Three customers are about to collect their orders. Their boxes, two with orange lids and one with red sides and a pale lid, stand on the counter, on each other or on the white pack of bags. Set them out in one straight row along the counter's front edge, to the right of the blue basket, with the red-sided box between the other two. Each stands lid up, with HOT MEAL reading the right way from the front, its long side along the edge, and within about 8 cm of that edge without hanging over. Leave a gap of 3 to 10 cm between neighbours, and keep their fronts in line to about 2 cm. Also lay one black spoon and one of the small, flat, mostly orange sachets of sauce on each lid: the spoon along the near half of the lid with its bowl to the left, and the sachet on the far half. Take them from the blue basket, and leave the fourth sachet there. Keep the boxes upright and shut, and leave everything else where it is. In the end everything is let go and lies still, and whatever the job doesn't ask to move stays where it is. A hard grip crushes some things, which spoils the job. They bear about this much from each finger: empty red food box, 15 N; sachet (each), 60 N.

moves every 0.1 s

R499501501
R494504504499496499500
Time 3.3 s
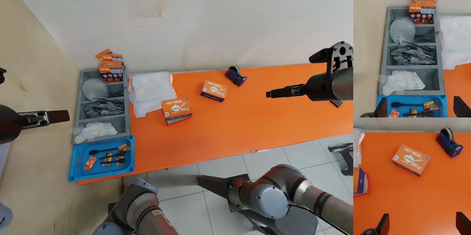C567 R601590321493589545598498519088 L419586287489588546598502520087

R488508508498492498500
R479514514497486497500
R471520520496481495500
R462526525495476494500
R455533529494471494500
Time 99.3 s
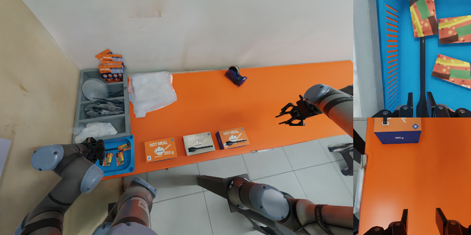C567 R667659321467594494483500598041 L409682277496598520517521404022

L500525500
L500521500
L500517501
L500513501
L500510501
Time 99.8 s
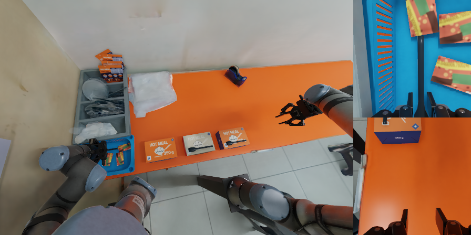C567 R667659321467594494483500598041 L409688277496598520517521404022

L500507500
L500505500
L500503500
L500502500
hold
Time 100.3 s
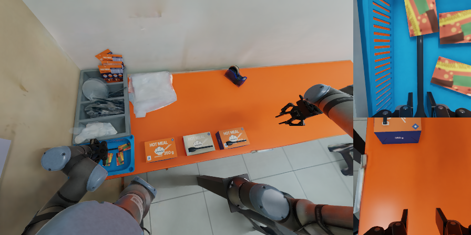C567 R667659321467594494483500598041 L409689277496598520517521404022

L500501501500500500478
L500501501500500500478
L500500501500500500478
hold
L500497500500500500488
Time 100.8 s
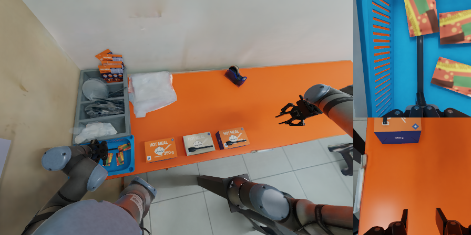C567 R667659321467594494483500598041 L409689278496598520517521404000

L500495500
L499489500
L499484500
L499479500
L499477500
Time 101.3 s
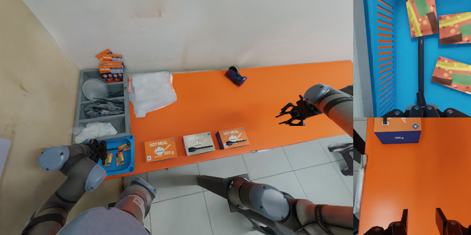C567 R667659321467594494483500598041 L409686278496598520517520404000

L499475500
L499480500
L499479500
L499479500
L499477500
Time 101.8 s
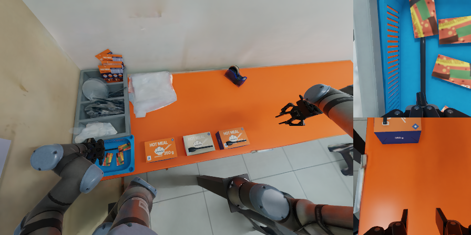C567 R667659321467594494483500598041 L409680278496598520517520404000

L499475500
L500474500
L500479500
L500485500
L500491500
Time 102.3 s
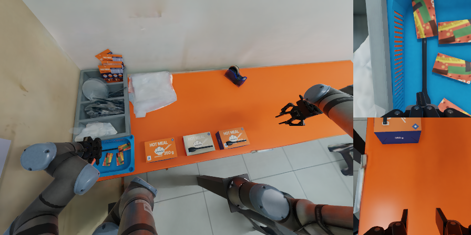C567 R667659321467594494483500598041 L409674278496598520517520404000

L499495500
L499497500
hold
hold
hold
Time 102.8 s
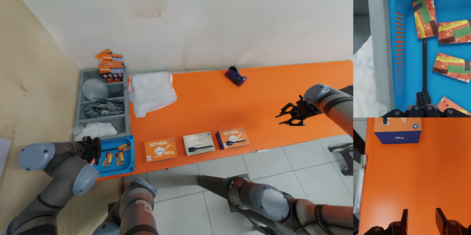C567 R667659321467594494483500598041 L409673278496598520517521404000

hold
hold
L500507499498500499519
L500513499496500499519
L500519498494500499519
L500521498493500499519
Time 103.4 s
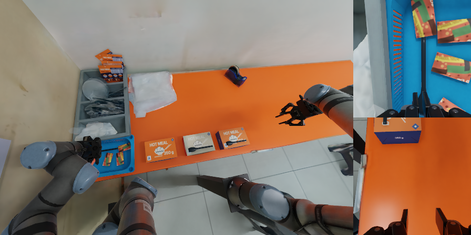C567 R667659321467594494483500598041 L409675277497598518517518403014

L500523498494500499510
L501524499496500499500
L501525499
L501526499
L502527499
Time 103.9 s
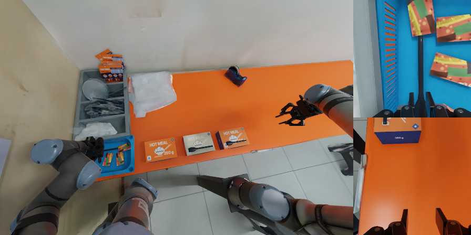C567 R667659321467594494483500598041 L408682277497599514517514402019

L502526499
L502523499
L502519499
L501516499
L501512499
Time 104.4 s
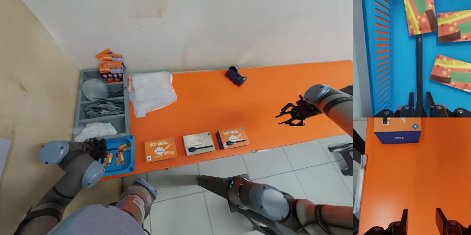C567 R667659321467594494483500598041 L408688277498599514517514402019

L501509499
L501506499
L502504499
L502503499500500500496
L502503499
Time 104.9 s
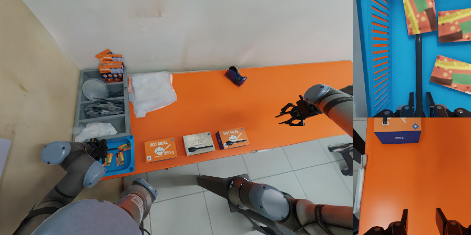C567 R667659321467594494483500598041 L408690277498599514517514402019

L501502499500500500480
L501501500500500500480
L500500500499500500482
L500500500500500500484
L500498500500500500493
